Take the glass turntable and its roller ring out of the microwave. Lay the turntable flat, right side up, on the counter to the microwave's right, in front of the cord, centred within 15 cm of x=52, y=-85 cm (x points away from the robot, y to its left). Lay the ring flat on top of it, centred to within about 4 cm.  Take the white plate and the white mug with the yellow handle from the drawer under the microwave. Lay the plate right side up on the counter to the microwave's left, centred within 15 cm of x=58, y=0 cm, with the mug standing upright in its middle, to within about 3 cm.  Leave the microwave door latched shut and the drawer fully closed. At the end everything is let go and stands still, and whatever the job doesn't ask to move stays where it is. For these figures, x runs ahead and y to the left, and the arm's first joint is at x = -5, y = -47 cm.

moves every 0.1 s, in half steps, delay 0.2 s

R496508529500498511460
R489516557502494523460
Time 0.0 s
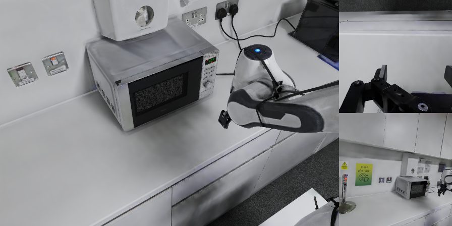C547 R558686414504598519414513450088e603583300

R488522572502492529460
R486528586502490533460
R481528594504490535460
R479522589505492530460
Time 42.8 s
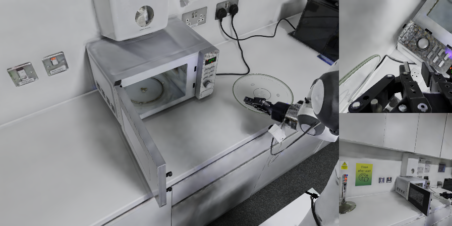C547 R573696454428522566447421469025e594588341

R410496480511492479500
R427498480508492482500
R423498481508492482500
R424498483510492480500
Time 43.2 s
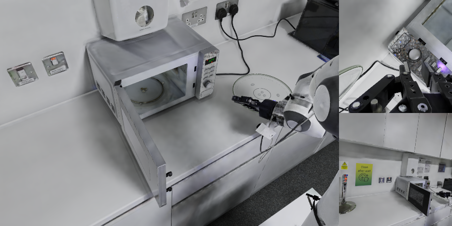C547 R561694454427524564442428462025e593587338

R413498483511492477500
R429502481508492480500
R427502482508492480500
R426504482509492478500
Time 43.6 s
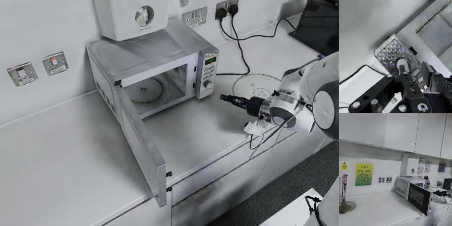C547 R549693454427527563438435456025e591586336

R415502484512490474500
R432504482508492480500
R430506483510492480500
R431510485511492477500
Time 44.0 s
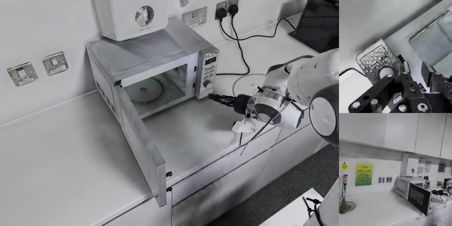C547 R537691454427530561435443449025e589586335

R421512486512492474500
R436516487507492478500
R432518489509492478500
R429522492510492475500
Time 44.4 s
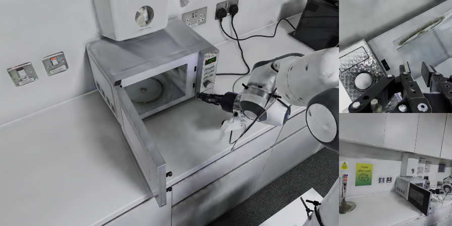C547 R525689454427531560433452444025e586587335

R419524493511492472500
R437524491509494478500
R433524492509492478500
R432524495510492475500
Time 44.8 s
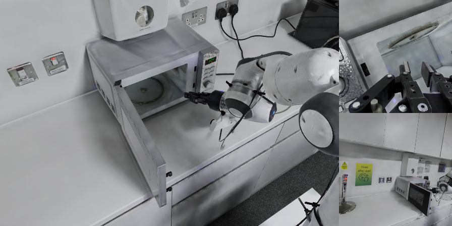C547 R513688453427534560432461438025e582587335

R421522494511492472500
R438522495508494476500
R434524494510494475500
R432524495512494474500
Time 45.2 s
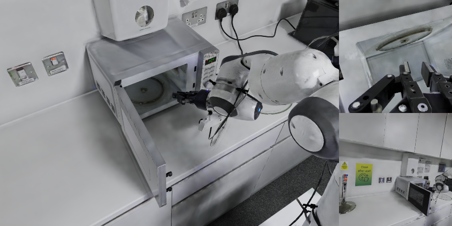C547 R501688453427536558431470434025e577589336

R423522494516492473500
R440522494511494477500
R437524495513494476500
R435524498514494474500
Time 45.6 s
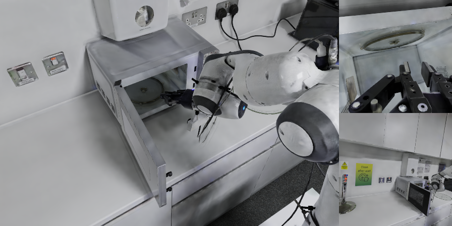C547 R489688452428538558432479430025e571591337

R424522496516494473500
R439524497511494477500
R436530506511494477500
R440534517510496480500
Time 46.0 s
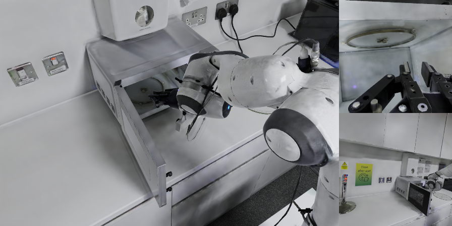C547 R478687451429539558433489426025e565594338

R441536524510498480500
R452536522508498482500
R462538524505500483500
R474536527503500486500
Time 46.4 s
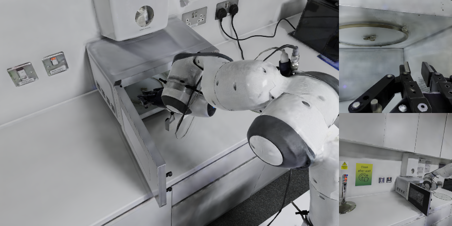C547 R468689453429541558435495424025e558598340

R481532528502502489500
R484530525501502491500
R489528521499502492500
R492528520499502492500
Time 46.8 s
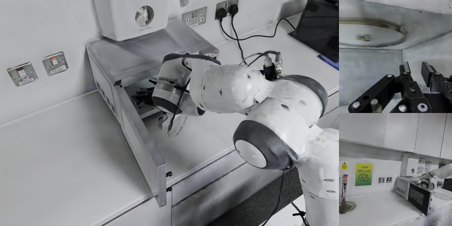C547 R463691456430541558435498424025e553603342

R496526518499502492500
R498526518499502492500
R498526518497502492500
R501524515497502492500
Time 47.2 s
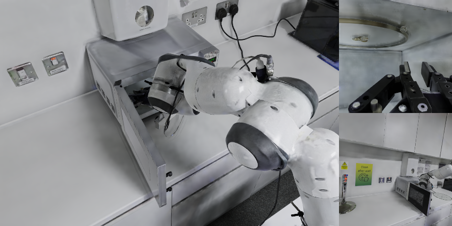C547 R460693458430541559435499424025e550605343

R503522509499502492500e484514502
R508520505498500490500e487510498
R510518503498500490500
R511516502498500490500
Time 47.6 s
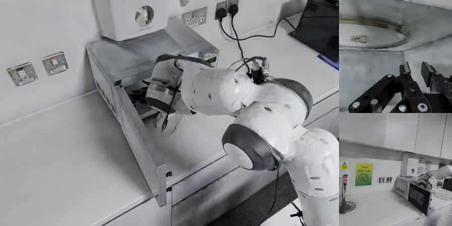C547 R458694460430541559435498424025e549607344

R513516502498500490500
R509514501499500492500
R506510500
R502506499
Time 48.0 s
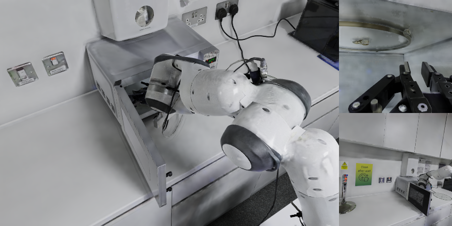C547 R460695460431543559435499424025e548608344

hold
hold
hold
hold
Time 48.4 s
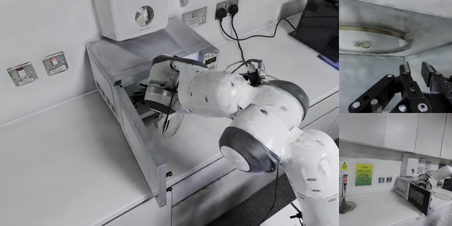C547 R460696460432544559435500424025e547609344

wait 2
R495514508
R488526515
R489526517
R488532519
R490530519
R490526519
R491518516
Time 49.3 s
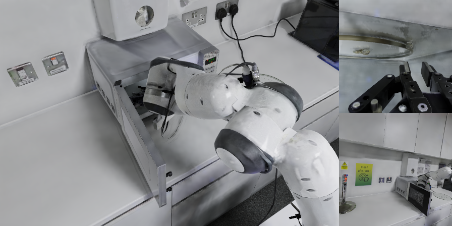C547 R458700461433545559435501424025e545611345

R492516513
R496514512502500506500
R497514510502500506500
R497516510503502508500
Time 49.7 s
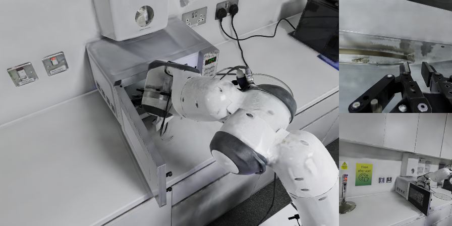C547 R458704462433546558435502424025e544613346

R496510508503502508500
R496510506
R497510503
R497510503
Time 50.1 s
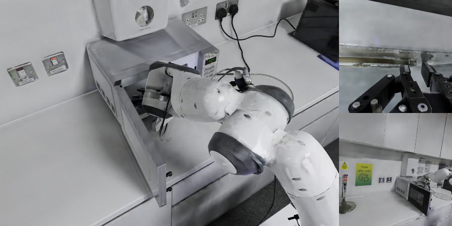C547 R458705463433545559434500425025e543614347

R498510501
R498510501
R498510501
R500510500500498500476
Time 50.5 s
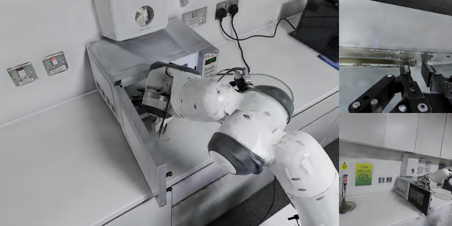C547 R457705464433544560434500425025e543615347

R501510497500498500476
R503510497499498498479e494504496
R503510497499500498488
R505510496497500499495
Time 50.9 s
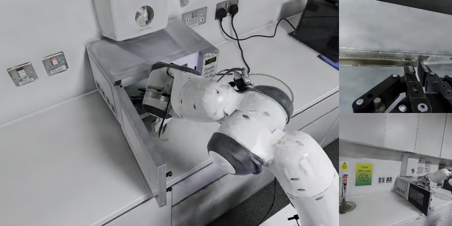C547 R457705464432543560434500425007e543615347

R504510494497500499495
R504510494496500499495
R504510494
R504510494
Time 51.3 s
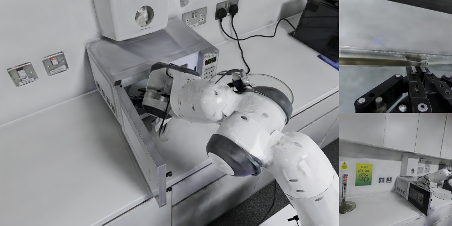C547 R457705464432543560434501424006e542615346

R504510494
R504510494
R504510494
R504510494
R504510494
R504510494
R504510494
R504510494
R504510494
R504510494
R504510494
R504510494
R511484490
R517458483
R528434466496498499495
R539408450497496499495
R550402427496492501495
R556408407496488501495
R562420395496484501495
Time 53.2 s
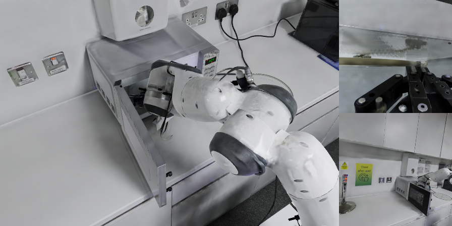C547 R459699462431543559436502423006e546610344

R550438409498484501495
R551448405498482501495
R551456401499480503495
R556458390501478502495
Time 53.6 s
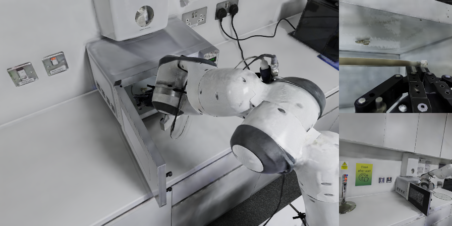C547 R465692452429544555439501421006e554601339

R545460407501482502495
R551464407501482504495
R554470404501480504495
R565478398501480504495
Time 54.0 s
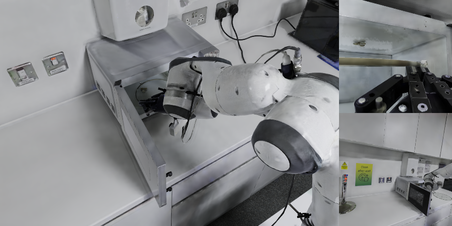C547 R472691443427545551443501418006e562594335

R554476414501482504495
R560476419501484504495
R567478420504486505495
R576484415504486505495
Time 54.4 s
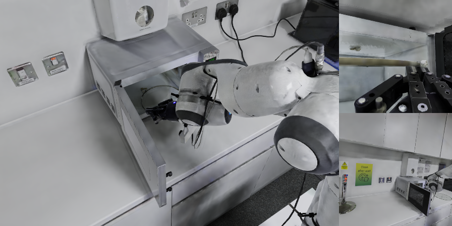C547 R479692433424546546448500415006e570590331

R563480428502488506495
R568476430502488506495
R574474433504488505495
R583476429505488507495
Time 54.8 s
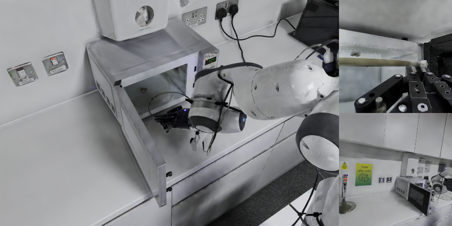C547 R488695425423546544450500413006e578587329

R567474439505490507495
R573472444505492507495
R581470447505492507495
R590470450505492507495
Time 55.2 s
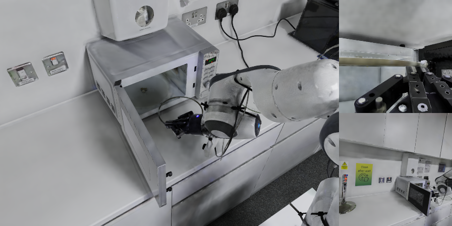C547 R498696420423547543452500412006e587584326

R573468456505492507495
R575466466505496507495
R580468473505498507495
R591472480505498507495
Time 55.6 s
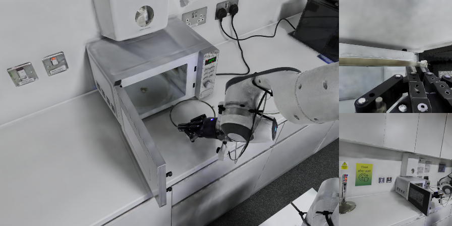C547 R510696417423547543451500413006e596583323

R572472480505498507495
R571474489505500507495e560500455
R569476496505500507495e551502458
R578482504505502507495
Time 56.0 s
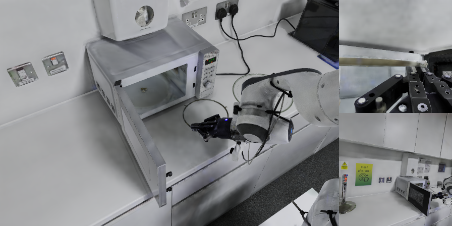C547 R522696418424546546449500414006e603583320

R557482498502500506495
R557484505500500506495
R558486513500500506495
R568490524501502508495
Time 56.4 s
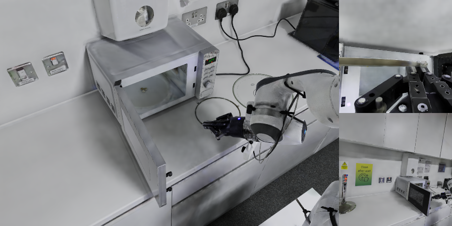C547 R533697422426546549446502416006e605583318

R553490517501502508495
R551494524500502506495
R551498528499502504495
R557500541499504503495
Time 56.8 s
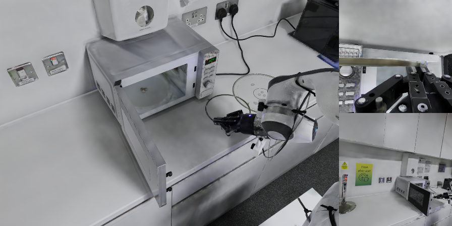C547 R544697427427544552442501418006e606583319

R543498537
R544496546499502503495
R546496551499502503495
R556496561499504503495
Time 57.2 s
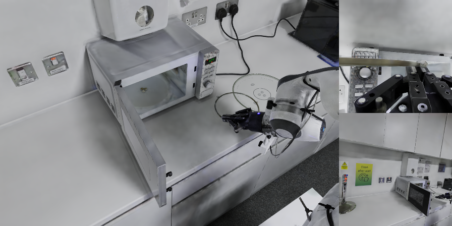C547 R552699433429544555439502421006e605583322

R542496546
R543496548499504503495
R544496552497504503495
R552494562497506503495
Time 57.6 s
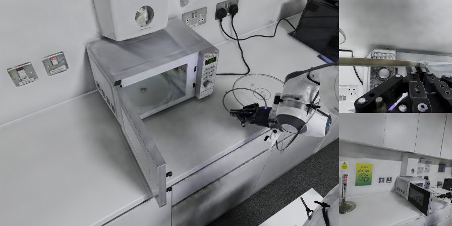C547 R561699441432544559436502424006e601584326

R541494549
R542498551497502503495
R545500554497504503495
R554500561497506503495
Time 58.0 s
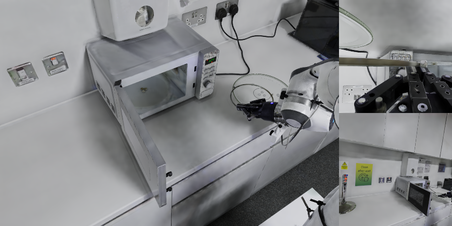C547 R569700449435544562432502427006e597585332

R540498547
R540502551497504503495
R542504557497504503495
R548506561497506503495
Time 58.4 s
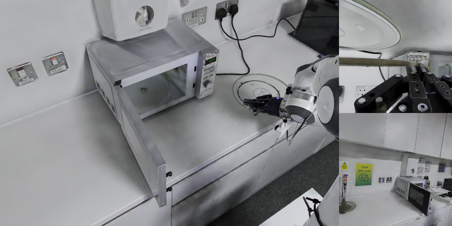C547 R578701457438544565429502430006e593587338

R539504554497504503495e487520547
R528516543498504505495e487522547
R517522534498502505495
R508526527498502507495
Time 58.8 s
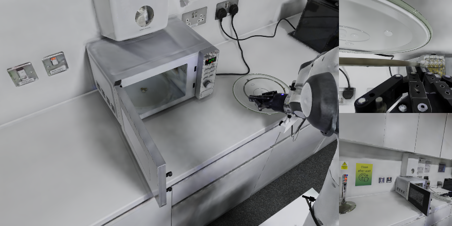C547 R585703464440545566427503432006e589590345

R502522523
R495518517
R492512513
R491508510
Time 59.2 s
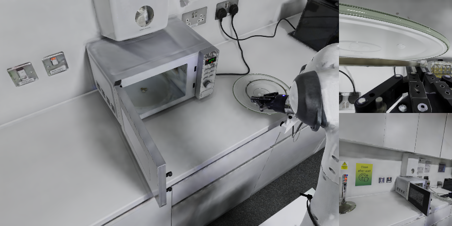C547 R588708467441545567426501433006e587593351

R490506508
R489504506
R491506505
R491504503
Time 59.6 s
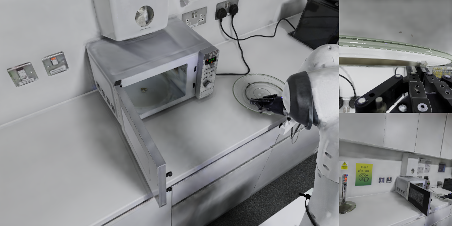C547 R588711468441545567425501433006e586595354

R490502502
R490502502
R491502499
R491502499
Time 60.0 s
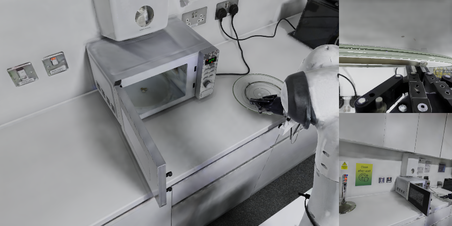C547 R588711468440544567425500433006e585596355

R493502498
R493502498
R495502498
R497502497
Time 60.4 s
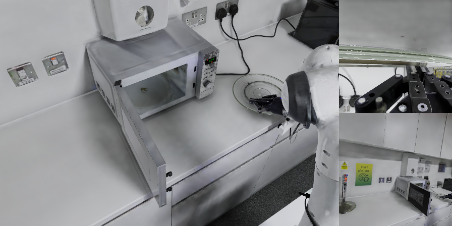C547 R587711468440543567426500433006e586596355

R497502497
R499502496
R499502496
R499502496
R499502496
R500488494499500498517
R501474491499500498517
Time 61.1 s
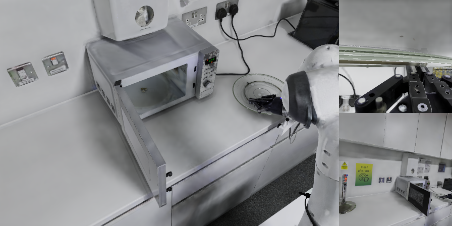C547 R587711468439543567426500433006e586596355

R508450482496502501515
R514424474493504505507
R521416463485510516540
R526416454478518527540
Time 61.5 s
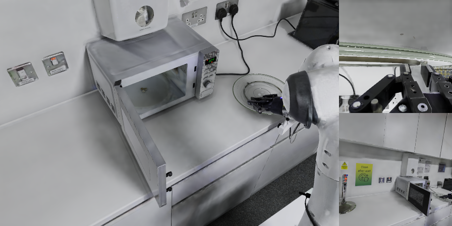C547 R587710468440544566426500433023e587594353

R530428447472522534540
R530440442469524537534
R530450442467526538525
R533454443467526538517
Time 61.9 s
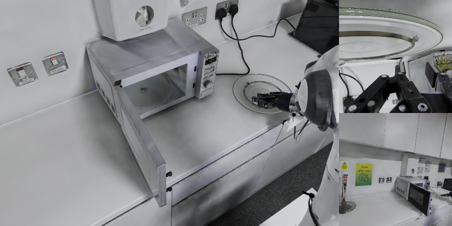C547 R591702464440544566422482441046e592590346

R533460445468526539508
R535464445468526539500
R537472444468528539500
R537476444468528539500
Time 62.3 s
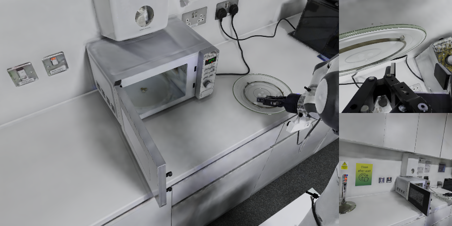C547 R596699458440545567420460455063e597587340

R540484445469528539500
R540488445469528539500
R542496444470530541500
R540502445470530541500
